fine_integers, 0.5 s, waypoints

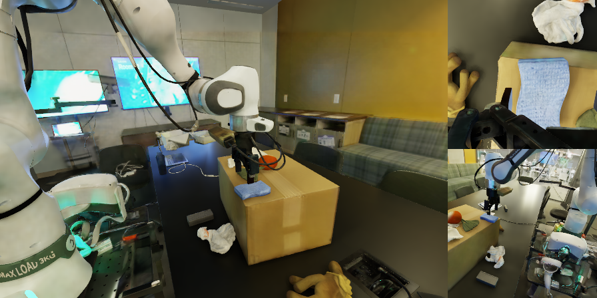R 528 60 328, -2 3 -100, 4 100 2, 85. Camera 270 -430 613, 35 89 -31, 92 -38 -6
52777,5982,32794,-667,-31155,-381,8480

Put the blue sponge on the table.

55650,5396,29550,-1306,-31386,30,8480
